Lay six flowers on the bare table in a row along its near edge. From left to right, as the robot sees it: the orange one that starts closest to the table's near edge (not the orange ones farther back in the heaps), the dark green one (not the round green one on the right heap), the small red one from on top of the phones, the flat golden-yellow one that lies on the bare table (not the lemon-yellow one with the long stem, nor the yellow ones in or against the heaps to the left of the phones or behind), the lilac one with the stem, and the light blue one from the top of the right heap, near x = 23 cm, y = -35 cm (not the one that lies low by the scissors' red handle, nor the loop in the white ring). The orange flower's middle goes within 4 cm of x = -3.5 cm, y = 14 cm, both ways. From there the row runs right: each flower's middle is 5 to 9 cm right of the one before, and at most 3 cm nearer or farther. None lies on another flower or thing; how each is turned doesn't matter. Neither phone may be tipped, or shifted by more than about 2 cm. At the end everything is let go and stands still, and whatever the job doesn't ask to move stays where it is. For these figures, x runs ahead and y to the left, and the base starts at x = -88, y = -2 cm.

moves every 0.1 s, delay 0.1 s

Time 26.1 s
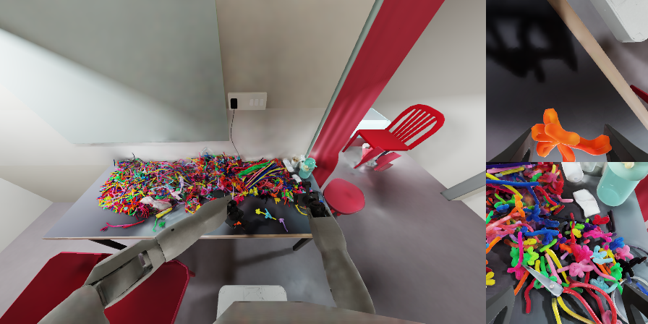C547 R591689360508563577599486501090e582654209 L490717323514598490439501421055e412632252 E500547

L501519495
L505511497
L504506499500501499514
L504504498500501499514
L504502497500501500509
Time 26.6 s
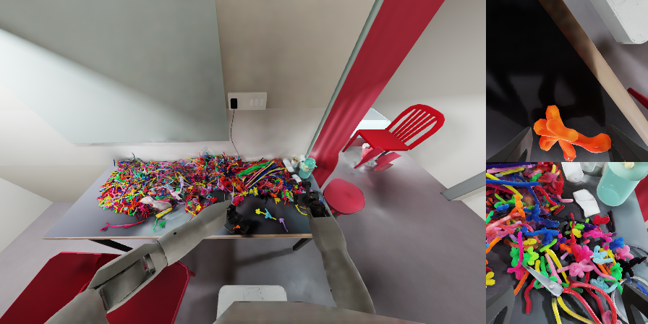C547 R591689360508563577599486501090e582654209 L489724321514598489440500420063e414634250 E500547

L502502497
L503502497
L503502497
L502502498
L501501499
